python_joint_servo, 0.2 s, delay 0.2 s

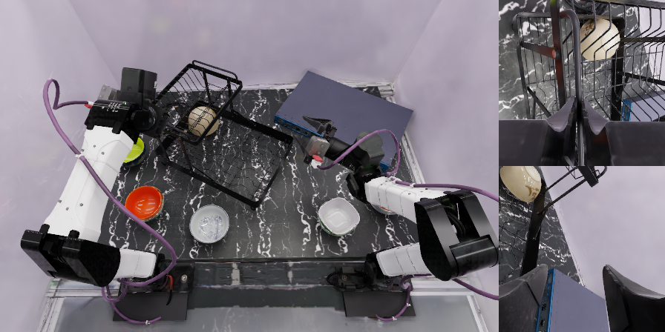R joints 15 82 31 54 -42 -51, 366 -109 228, 54 84 4, 47 -35 81, 56. L joints -11 80 88 -59 -22 -72, 352 273 281, 65 26 -72, 74 -42 52, 6. Camera -126 25 850, 51 2 -86, 0 -100 -2
right.servo_j([0.258, 1.427, 0.545, 0.942, -0.731, -0.889])
right.gripper.move(0.056)
left.servo_j([-0.185, 1.389, 1.530, -1.024, -0.384, -1.255])
left.gripper.move(0.006)

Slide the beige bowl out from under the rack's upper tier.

right.gripper.move(0.055)
left.servo_j([-0.218, 1.374, 1.470, -0.978, -0.378, -1.238])
left.gripper.move(0.000)
